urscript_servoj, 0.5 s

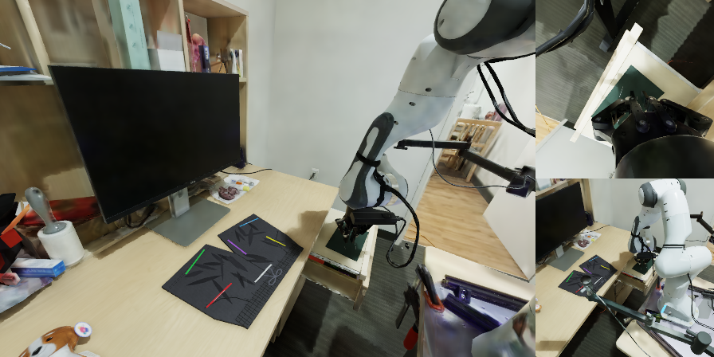R joints -37 38 -2 -137 8 175 7, 349 -305 -22, -2 -1 -100, 79 61 -2, 20. Camera 277 390 526, 49 -75 -45, -82 -57 6
servoj([-0.6412, 0.6656, -0.0367, -2.3848, 0.1334, 3.0465, 0.1278])
rq_move(196)

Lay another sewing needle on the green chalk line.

servoj([-0.6730, 0.7166, -0.0100, -2.3388, 0.1529, 3.0634, 0.1328])
rq_move(193)
